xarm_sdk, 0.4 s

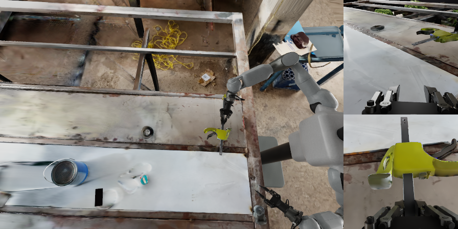R 560 -151 55, 9 69 -71, 99 -13 0, 18. L 371 297 112, 69 -61 -38, -67 -74 -5, 42. Camera 928 285 1343, 2 -36 -93, -100 -4 0
right.set_servo_cartesian([560.4, -151.2, 55.2, 179.9, -44.4, 82.7])
right.set_gripper_position(176)
left.set_servo_cartesian([371.0, 297.4, 112.4, -173.2, -67.5, -48.7])
left.set_gripper_position(403)

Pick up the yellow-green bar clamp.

right.set_servo_cartesian([533.9, -153.6, 48.8, 180.5, -43.7, 100.7])
right.set_gripper_position(0)
left.set_servo_cartesian([412.4, 200.8, 103.3, -177.6, -64.7, -56.1])
left.set_gripper_position(399)
